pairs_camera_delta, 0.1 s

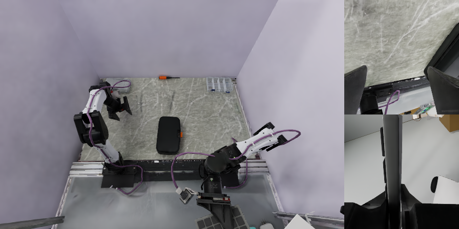R 162 332 433, -5 88 -47, 29 46 84, 9. L -304 7 954, 32 38 87, 90 -40 -15, 88. Camera 955, 2 -51 -86

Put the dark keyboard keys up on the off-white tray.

R: position x=+35 y=+23 z=-5 rotation rx=+2.2 ry=+0.6 rz=-10.1 grip=-9 | L: rotation rx=-0.1 ry=+0.0 rz=+0.0 grip=+1
